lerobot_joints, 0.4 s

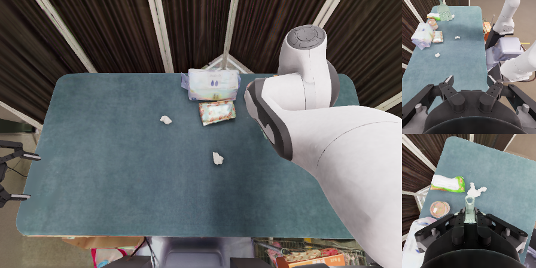R joints 37 14 -41 -119 -9 136 30, 601 -323 216, 9 -27 -96, -95 -32 0, 20. L joints 0 -28 36 -140 -14 99 78, 325 378 319, 1 -56 -83, -100 -3 0, 85. Camera 234 -36 850, 37 0 -93, 2 -100 0
{"right_j1.pos": 36.7, "right_j2.pos": 14.1, "right_j3.pos": -40.7, "right_j4.pos": -118.9, "right_j5.pos": -8.8, "right_j6.pos": 135.8, "right_j7.pos": 29.7, "right_grip.pos": 24, "left_j1.pos": -0.2, "left_j2.pos": -28.1, "left_j3.pos": 35.5, "left_j4.pos": -140.1, "left_j5.pos": -13.8, "left_j6.pos": 99.4, "left_j7.pos": 77.5, "left_grip.pos": 100}

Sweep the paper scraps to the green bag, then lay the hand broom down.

{"right_j1.pos": 34.2, "right_j2.pos": 14.0, "right_j3.pos": -37.7, "right_j4.pos": -117.8, "right_j5.pos": -6.7, "right_j6.pos": 133.3, "right_j7.pos": 30.2, "right_grip.pos": 0, "left_j1.pos": -0.2, "left_j2.pos": -28.1, "left_j3.pos": 35.5, "left_j4.pos": -140.1, "left_j5.pos": -13.8, "left_j6.pos": 99.4, "left_j7.pos": 77.5, "left_grip.pos": 100}
